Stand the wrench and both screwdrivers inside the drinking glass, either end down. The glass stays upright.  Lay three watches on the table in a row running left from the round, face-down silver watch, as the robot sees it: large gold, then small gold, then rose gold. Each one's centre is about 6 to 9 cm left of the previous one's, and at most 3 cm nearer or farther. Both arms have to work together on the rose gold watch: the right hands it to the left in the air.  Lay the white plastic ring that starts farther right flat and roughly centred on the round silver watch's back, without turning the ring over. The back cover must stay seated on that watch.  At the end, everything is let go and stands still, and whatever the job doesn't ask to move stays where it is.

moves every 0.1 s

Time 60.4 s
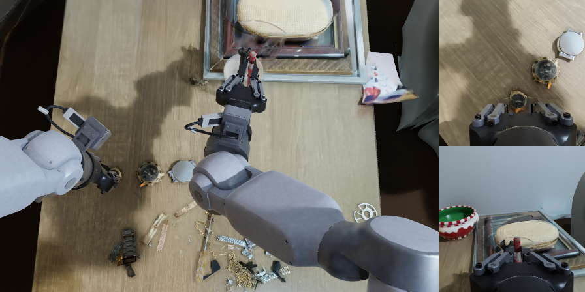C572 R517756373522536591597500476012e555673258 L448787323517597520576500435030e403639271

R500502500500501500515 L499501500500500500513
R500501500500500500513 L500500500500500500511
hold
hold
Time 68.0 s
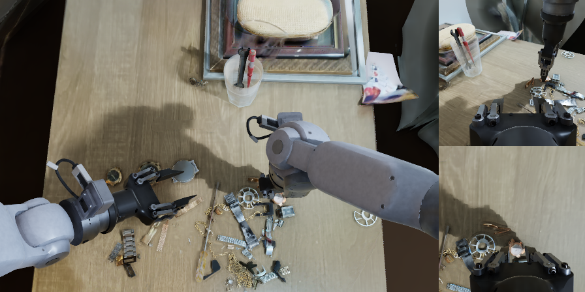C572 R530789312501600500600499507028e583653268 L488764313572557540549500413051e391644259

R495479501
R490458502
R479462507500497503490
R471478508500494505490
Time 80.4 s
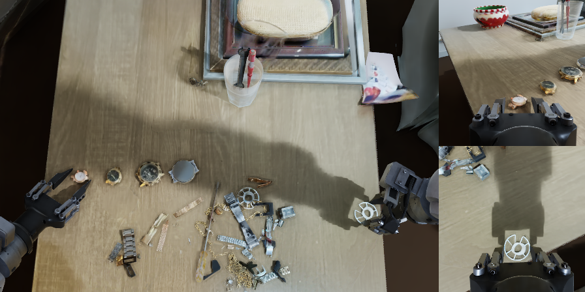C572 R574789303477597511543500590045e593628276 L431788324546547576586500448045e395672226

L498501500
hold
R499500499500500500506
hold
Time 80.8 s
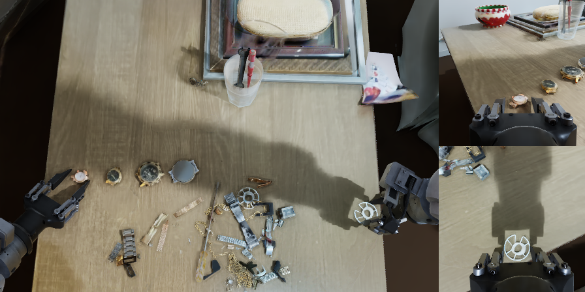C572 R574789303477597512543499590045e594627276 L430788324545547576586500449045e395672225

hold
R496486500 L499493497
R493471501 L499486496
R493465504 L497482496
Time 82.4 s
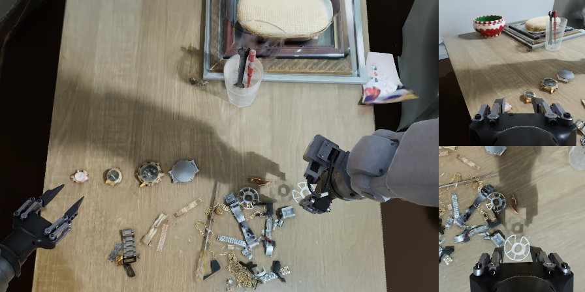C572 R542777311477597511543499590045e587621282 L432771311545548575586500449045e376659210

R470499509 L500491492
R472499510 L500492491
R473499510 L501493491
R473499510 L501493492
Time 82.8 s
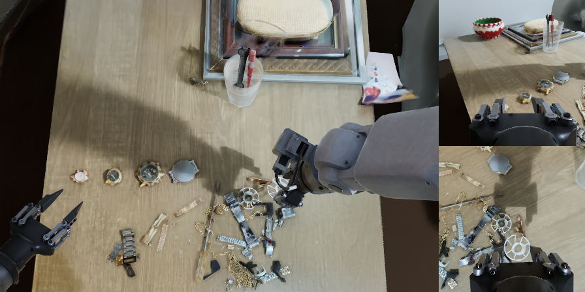C572 R528777313477597511543500590045e581623285 L432768308545548575586500449045e373656208

R473499510 L500494493
R472499510e490509502 L500495493
R472499510e490510502 L500495493
R472499511 L500495494
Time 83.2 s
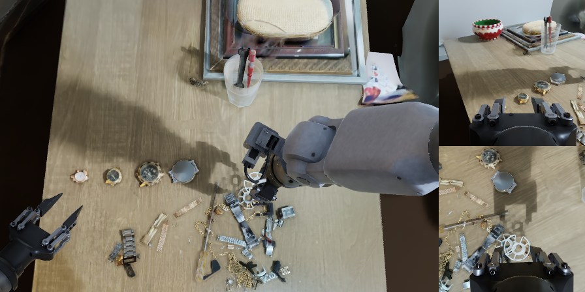C572 R518777316477597511543500590045e576626286 L433766306545548575586500449045e372655206

R472498511 L500496494499500501500
R473498511 L499497495e497497492
R473499510 L500496495e498499492
R473499510 L499496497
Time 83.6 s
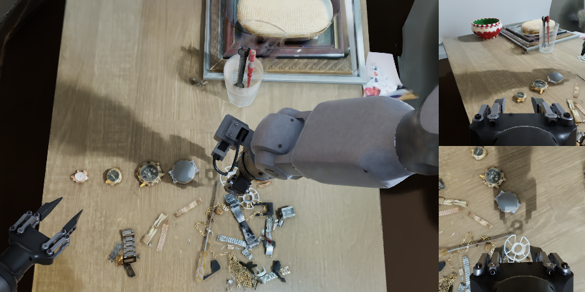C572 R505776319477597511543500590045e568629288 L433765303545549575586500449045e370653204

R473499510 L499496498
R472499511e485510501 L499497498
R473499511e486511500 L499497497
R475499510 L499497498
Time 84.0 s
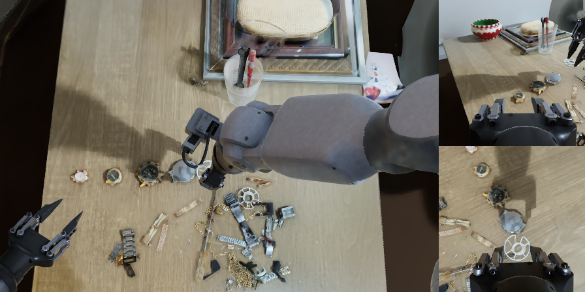C572 R494776322477597511543500590045e562632288 L434764302545549575586500449045e370653203

R485499507500501500500 L498498499
R488500505 L498499499
R489502505 L498498498
R490501504 L499498499
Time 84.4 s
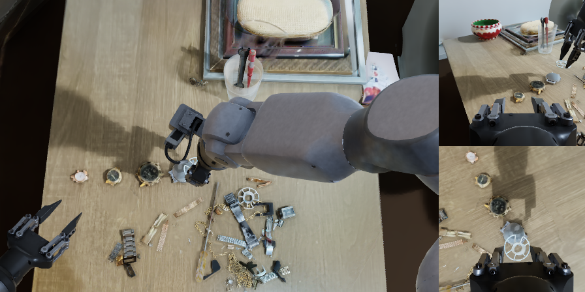C572 R488776323477597511543500590045e557634289 L433763302545549575586500449045e369652203

R493502504 L499498499
R494503504 L499498498499500501500
R493502502 L499499498
R495502502 L500498499
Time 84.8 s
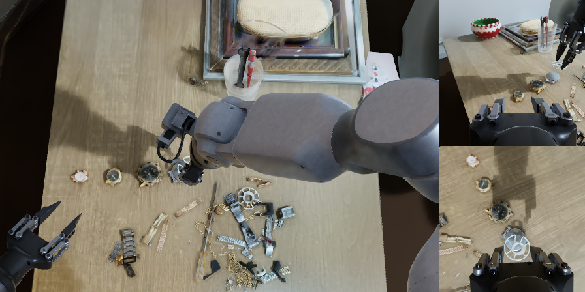C572 R485777324477597511543500590045e554635288 L433763301544550575586500449045e369651203

R496503503 L500498499
R494503502 L499498498
R495503502 L499498497
R496504502 L500498497
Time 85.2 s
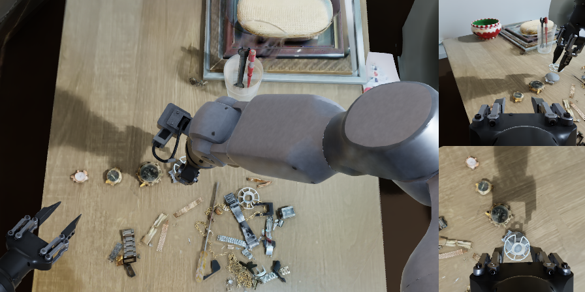C572 R484779325477597511543500590045e552637288 L434762301544550575586500449045e368651202

R496504503 L500498497
R497502502 L500499498
Re503504498
Re504503498
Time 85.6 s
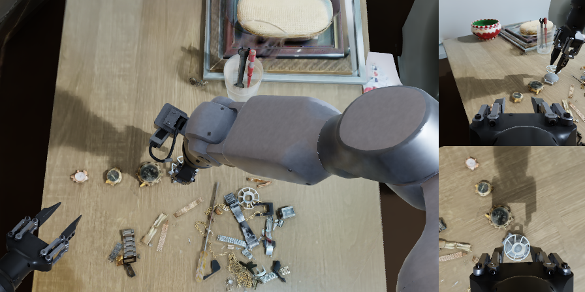C572 R482779325477597511543500590045e551638287 L434761300544550575586500449045e368650202

hold
hold
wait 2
R501504501
R500508500
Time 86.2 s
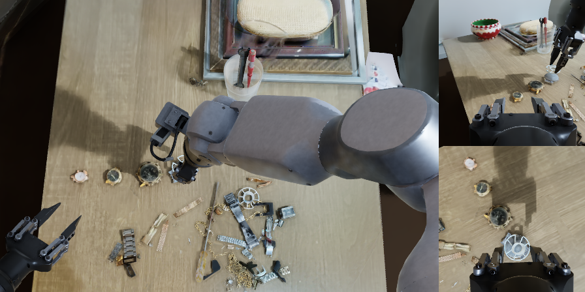C572 R483780326477597511544500590045e551639287 L434762300544550575586500449045e368650202

R499509499
R498508498
R500507500
R500506499
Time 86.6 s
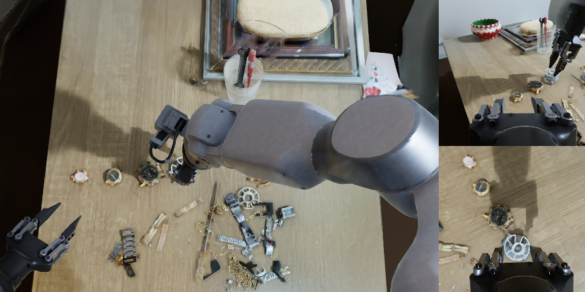C572 R482783325477597511544500590045e549641286 L434762300544550575586500449045e368650202

R501506499
R500506499
R500506499e501508495
R500506499e501509495
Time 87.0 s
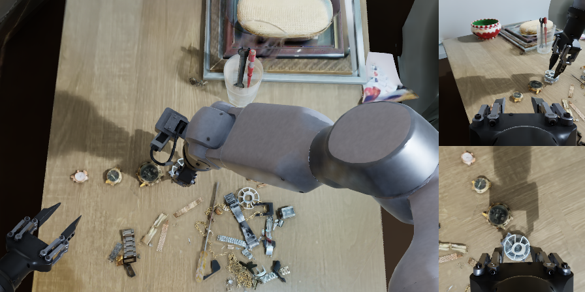C572 R482785325477597511543500590045e549643285 L434762300544550575586500449045e368650202

R499504499500501501514
R500502500500501500513
R500501500500500500510
hold
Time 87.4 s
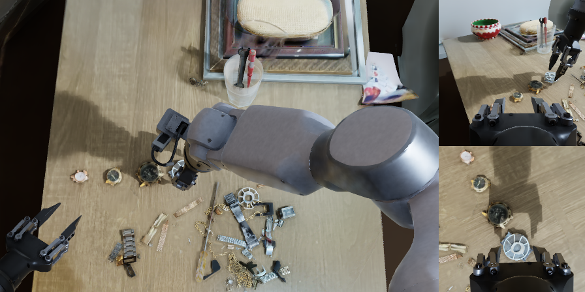C572 R482786325477597511544500590057e549645284 L434762300544550575586500449045e368650202

hold
hold
R501481496500502500460
R504462493499503500460
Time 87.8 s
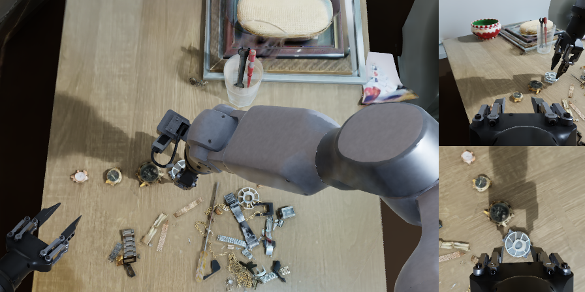C572 R484782324478597511546500589038e552643285 L434762300544550575586500449045e368650202

R505468490496510499468
R505485486495516498487
R505498479493518498500
R508501480493518498500
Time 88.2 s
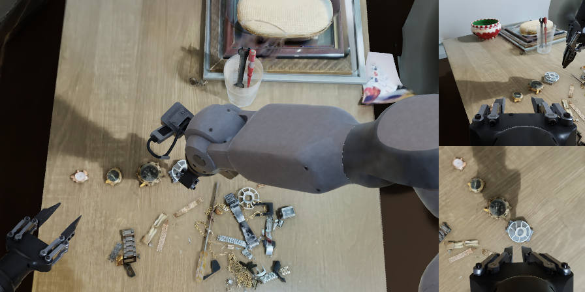C572 R487776319484598509565504576016e560640285 L434762300544550575586500449045e368650202

R509501483494518498500e507502497
R509501482493519498500e505499499
R511502484494518497500
R511503486494518497500
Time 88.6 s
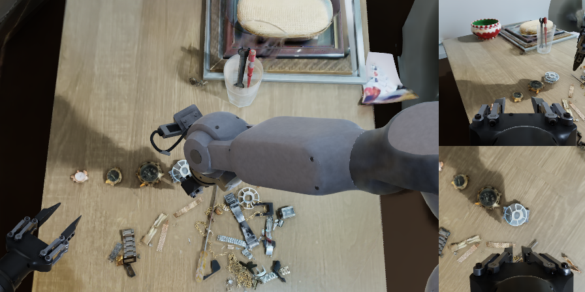C572 R492777312490599503584506555016e562642284 L434762300544550575586500449045e368650202

R508506484494518498500
R506507486494518498500e500504498
R504504491496511499500e497498502
R505504496497510498500
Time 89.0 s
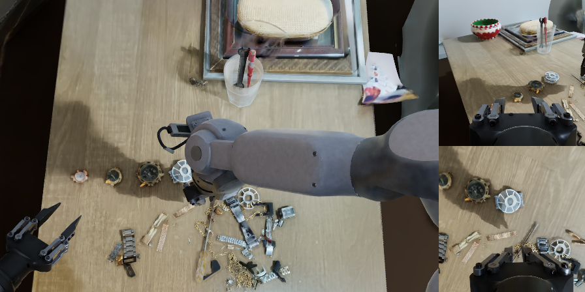C572 R494779307493600498593508535016e563644282 L434762300544550575586500449045e368650202

R506505495495515497500
R503504496496511498500
R501503497497512498500
R502503497495517498500
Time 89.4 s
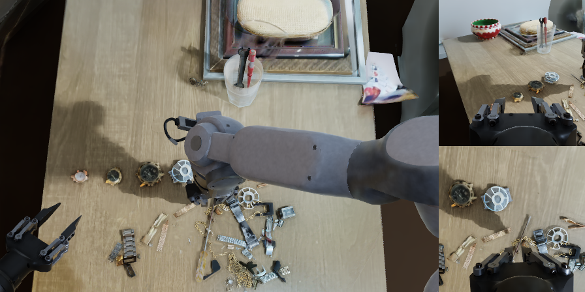C572 R496781305496600493599505515016e562647281 L434762300544550575586500449045e368650202

R501503497496510499500
R502503500497511498500
R501503497495516497500
R501504496494519497500
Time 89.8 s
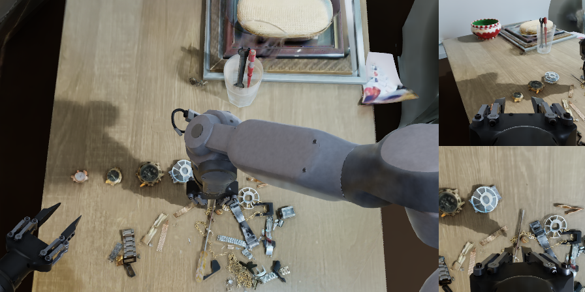C572 R496782304497599487600502494016e561650279 L434762300544550575586500449045e368650202

R502505497494519497500
R502503499496511499500e500515489
R501501501499503500500e502511491
hold
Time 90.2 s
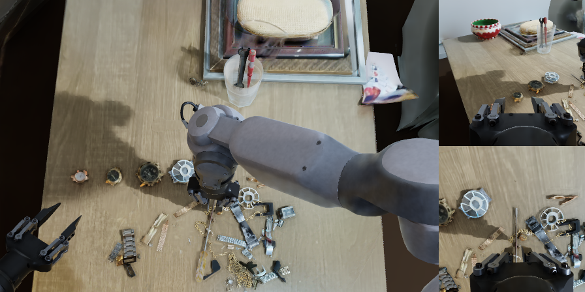C572 R497783303497598483598500482016e560654277 L434762300544550575586500449045e368650202

hold
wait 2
R500504500
R499508501
R498507500
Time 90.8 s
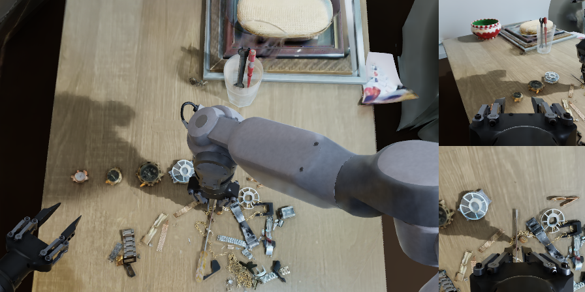C572 R497785304497598483598500481016e559655276 L434762300544550575586500449045e368650202

R498505499e498511492
R499506499e498512490
R497507497
R499506499
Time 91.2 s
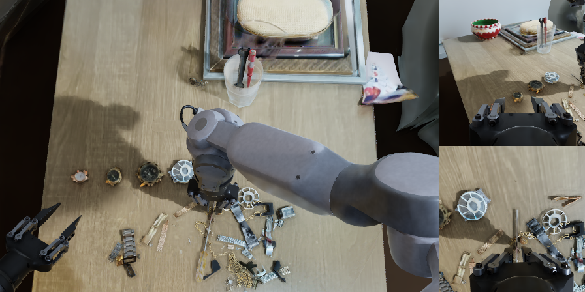C572 R497787303497598483598500481016e558658274 L434762300544550575586500449045e368650202

R498506499
R498506499
R499504499
R500503499
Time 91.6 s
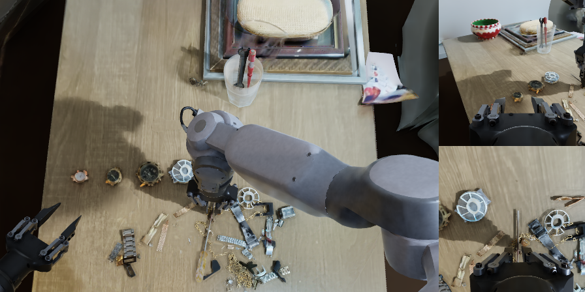C572 R496789303497598483598500481016e557659273 L434762300544550575586500449045e368650202

R500502499500500500485
R499501498500500500485
R499501499500500500492e500504496
Re500504496
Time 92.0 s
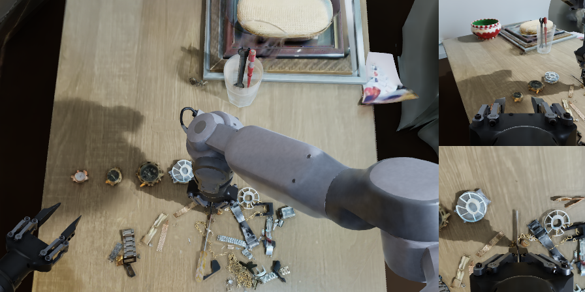C572 R496789303497599483598500481003e557660273 L434762300544550575586500449045e368650202

hold
hold
hold
R502478508503499500498
R504456517506498500498
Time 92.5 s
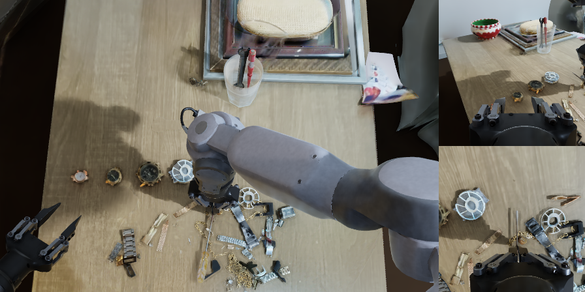C572 R498785304498599485598499482003e561658273 L434762300544550575586500449045e368650202

R502446532510496502498
R500449537513495503498
R503452538514495502498e528483501
R505452539514495501498e525485499
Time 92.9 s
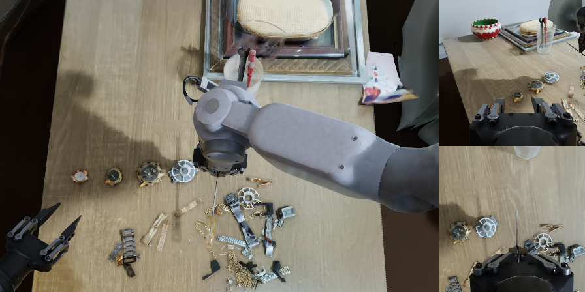C572 R500765319496600502599504488003e573649276 L434762300544550575586500449045e368650202

R503450539514495502498
R504450540514495502498
R505453539514496501498
R504455538514496501498
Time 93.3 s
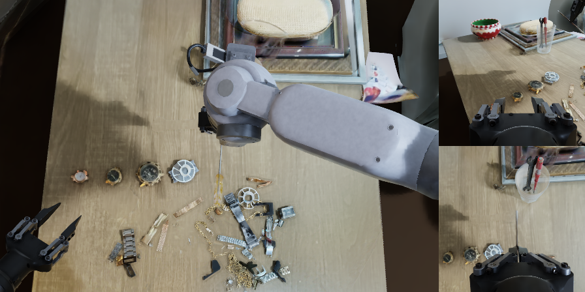C572 R502747335494598521600507496003e581642276 L434762300544550575586500449045e368650202

R503464531514495502498
R503472526514495502498e516496492
R503479521513495501498e514500491
R501480521513496502498
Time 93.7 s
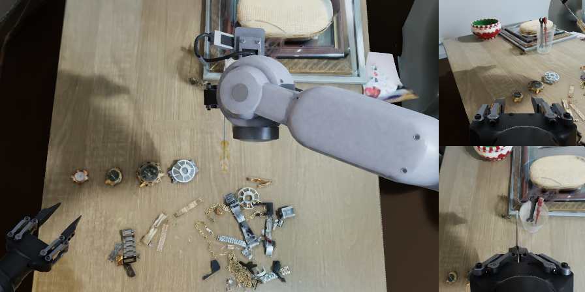C572 R503736346489591540599510504003e587639274 L434762300544550575586500449045e368650202

R503480522513496501498
R504481523513495501498
R504483524514495501498
R506485525514496501498
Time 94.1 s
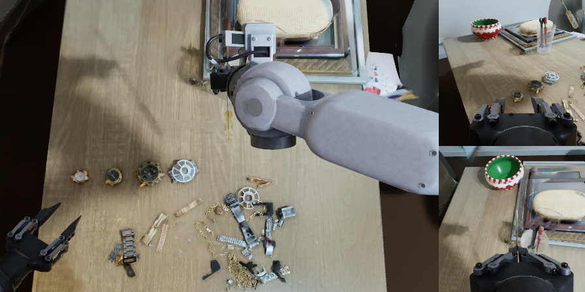C572 R504729356484581556599511513003e592637272 L434762300544550575586500449045e368650202

R505488524513495501498
R506490523512496500498
R506496514507498500498e503505494
R504498512508497500498e503508493
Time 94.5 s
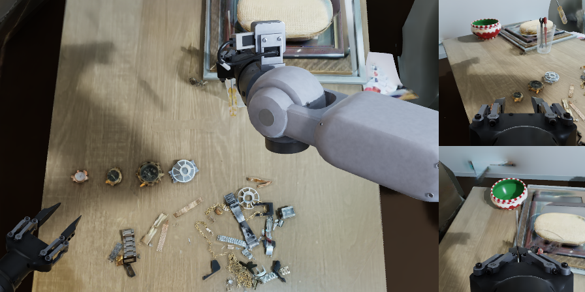C572 R505725364479572566597509520003e594637271 L434762300544550575586500449045e368650202

R504497515511497501498
R505499511507499500498
R505501508508498500498
R502498511511496501498
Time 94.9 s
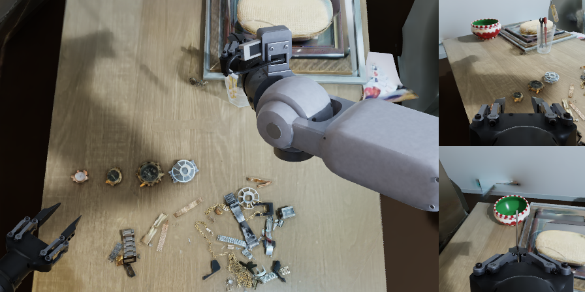C572 R505723369475561575596508525003e594639269 L434762300544550575586500449045e368650202

R504504504507497500498
R504502505508498500498
R502499507512496500498
R503502505513496500498
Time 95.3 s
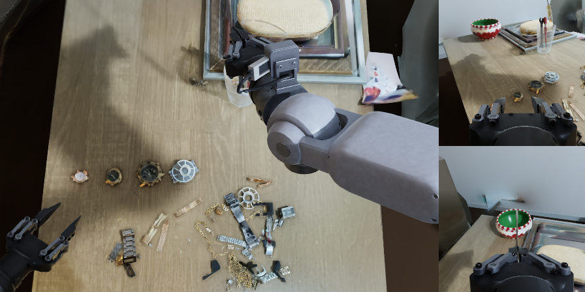C572 R506723372471549582595505531003e595642267 L434762300544550575586500449045e368650202

R504503504512496500498
R503503505512495500498
R503502506513496500498
R503503503507498500498e497511494
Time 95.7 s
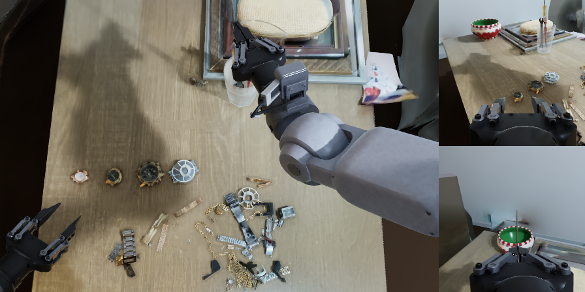C572 R506723374465534587593500537003e594645265 L434762300544550575586500449045e368650202

R501504499e500507495
R501498502
R501497502
R501498501
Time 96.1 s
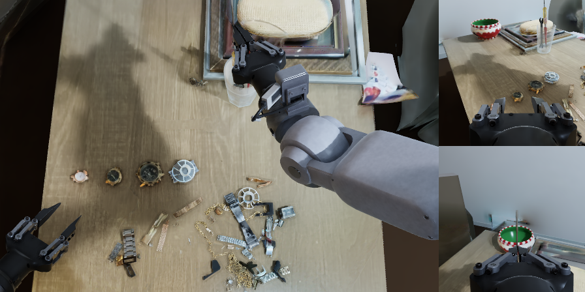C572 R506724374465533587593500538003e594647264 L434762300544550575586500449045e368650202

R501498501
hold
hold
hold
R500511500
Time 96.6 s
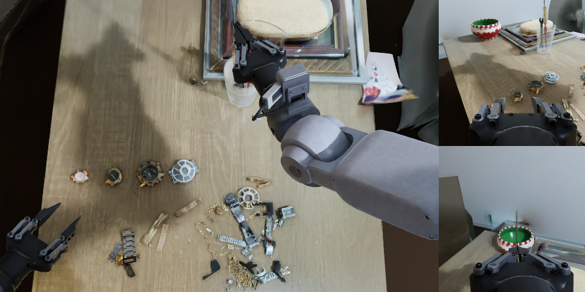C572 R507724374464533587593500538003e593647264 L434762300544550575586500449045e368650202

R499521500
R500529499
R501529499
R503529499
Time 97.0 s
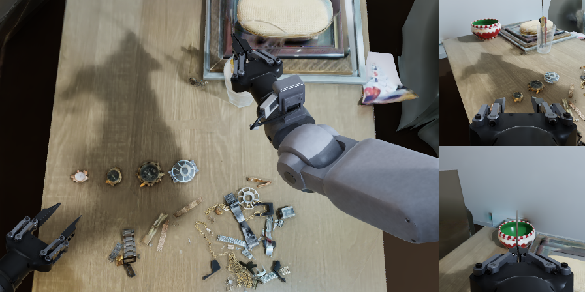C572 R506734374464533587593501538003e589652264 L434762300544550575586500449045e368650202

R502529500
R502526500
R502524499e487515495
R503519500e489513494
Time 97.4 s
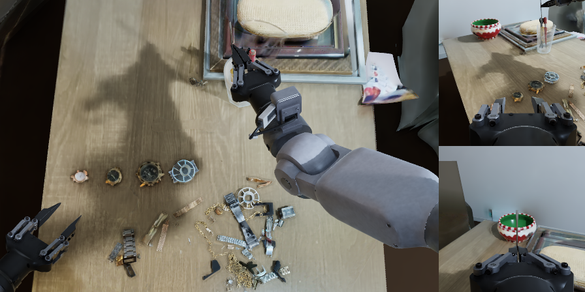C572 R506743374464533587592500538003e584657263 L434762300544550575586500449045e368650202

R502515501
R501511502
R501509501
R501508500
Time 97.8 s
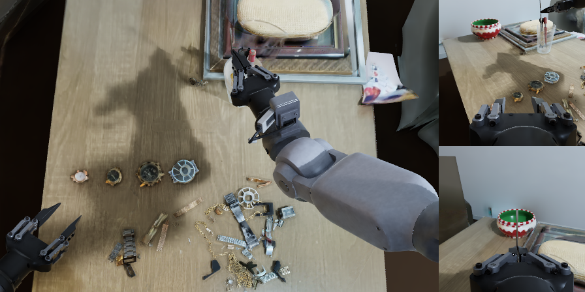C572 R506748374464533587593500538003e581660262 L434762300544550575586500449045e368650202

R501507501
R500506501
R501506501
R501506501
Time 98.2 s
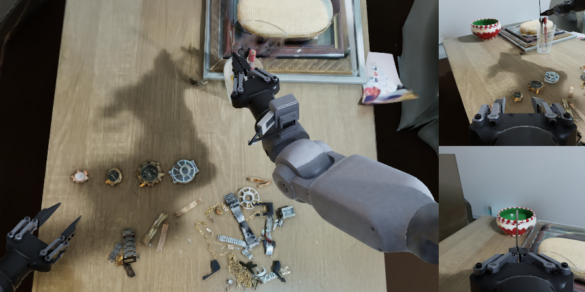C572 R506750374464533587593500538003e579661262 L434762300544550575586500449045e368650202

R501506501
R501503501500501500516
R501501501500501500516
R500500500500500500513e499504496
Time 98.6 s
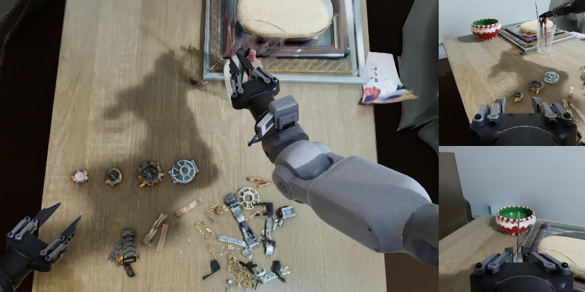C572 R506751374465533587593500538016e578662262 L434762300544550575586500449045e368650202

Re500504496
hold
hold
hold
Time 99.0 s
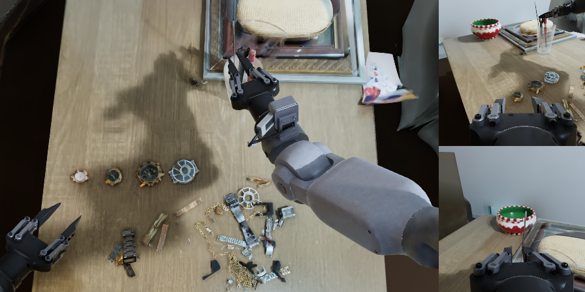C572 R506752374464533587593500538017e579663260 L434762300544550575586500449045e368650202

hold
R504496493
R507492484
R507492479
R503493476
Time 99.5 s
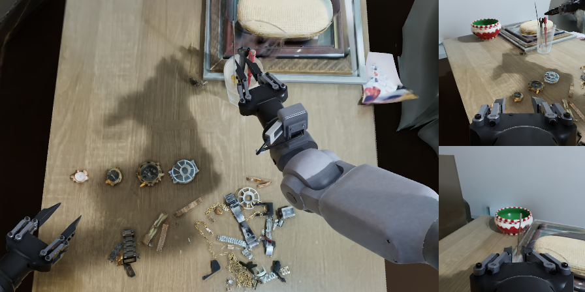C572 R510748369465533588593499537017e585660258 L434762300544550575586500449045e368650202

R502489477
R504486477
R502472481e526489485
R500461483e529485484
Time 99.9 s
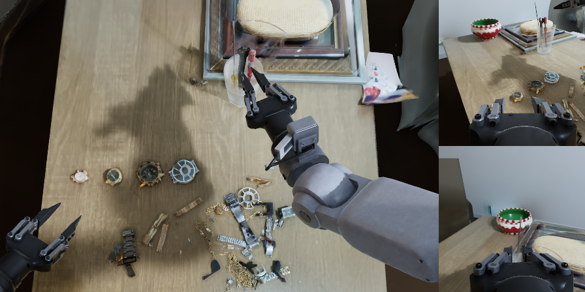C572 R513740361465534587593499537017e594656254 L434762300544550575586500449045e368650202

R498469493
R495487498
R497498499
hold
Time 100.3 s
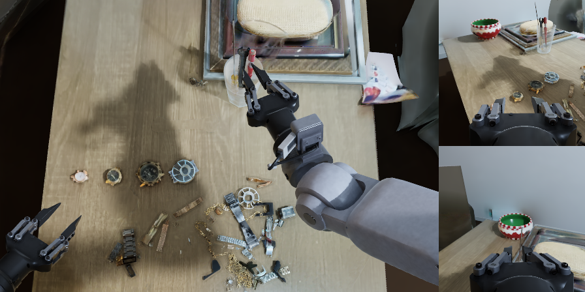C572 R512735359464533587593500538017e598654252 L434762300544550575586500449045e368650202

hold
hold
hold
hold
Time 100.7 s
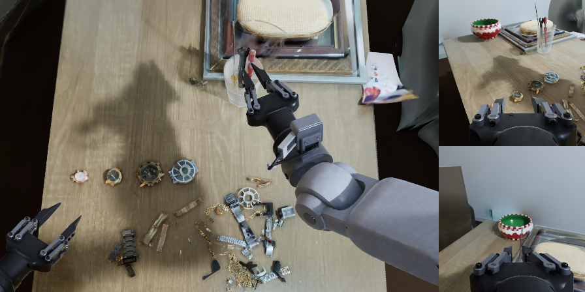C572 R512735360464533587593500538017e598654252 L434762300544550575586500449045e368650202

hold
hold
hold
hold
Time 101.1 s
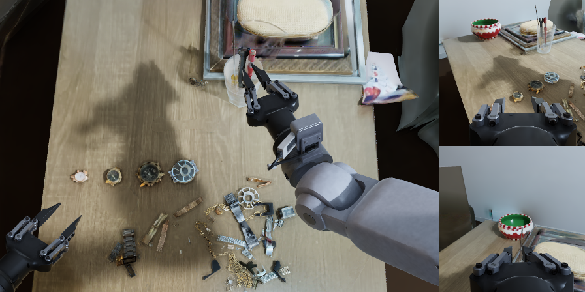C572 R512735359464533587593500538017e598654252 L434762300544550575586500449045e368650202

hold
hold
hold
hold
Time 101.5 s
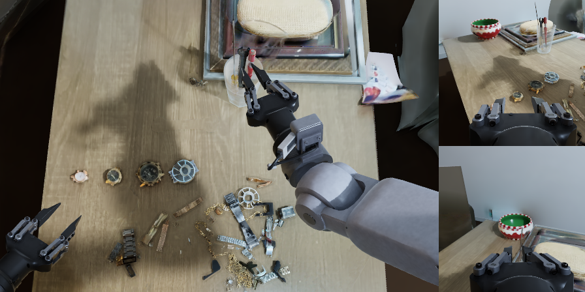C572 R512735359464533587593500538017e598654252 L434762300544550575586500449045e368650202

done
